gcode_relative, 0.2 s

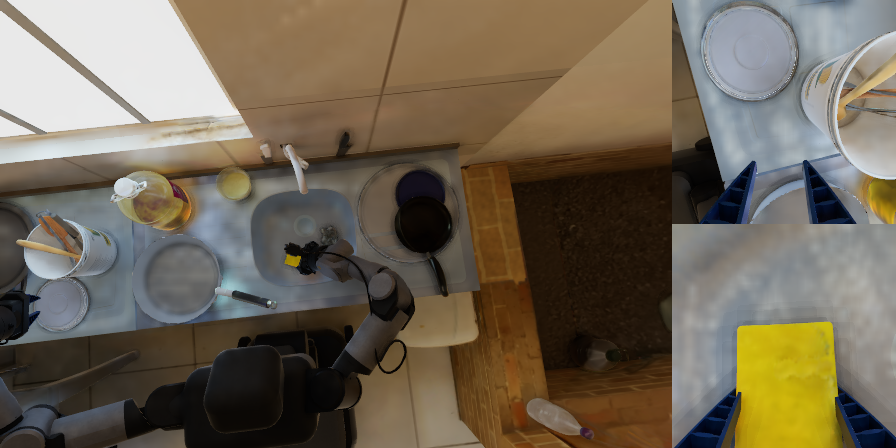R 367 -114 16, 9 48 -87, 92 -38 -11, 65. L 288 605 389, 20 19 -96, 97 -14 17, 35. Camera 280 -240 1453, 14 -2 -99, -10 -99 0

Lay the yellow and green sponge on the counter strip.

T1 G91 G1 X-2.2 Y-0.3 Z4.2 A-0.1 B0.0 C0.1 S24.4
T2 G91 G1 X0.5 Y-0.4 Z0.7 A0.0 B0.0 C0.0 S35.4
